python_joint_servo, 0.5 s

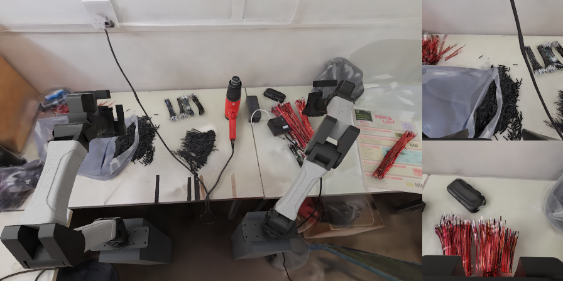R joints -35 131 108 -35 -32 -30, 481 -515 65, 68 19 -71, 14 -98 -12, 18. L joints 0 72 69 -42 0 -1, 331 270 216, 71 0 -70, 1 -100 1, 74. Camera -109 -43 877, 50 -3 -87, -6 -100 1
right.servo_j([-0.605, 2.292, 1.892, -0.604, -0.567, -0.528])
right.gripper.move(0.018)
left.servo_j([0.000, 1.260, 1.210, -0.726, 0.002, -0.017])
left.gripper.move(0.074)

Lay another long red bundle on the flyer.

right.servo_j([-0.619, 2.254, 1.917, -0.606, -0.591, -0.537])
right.gripper.move(0.000)
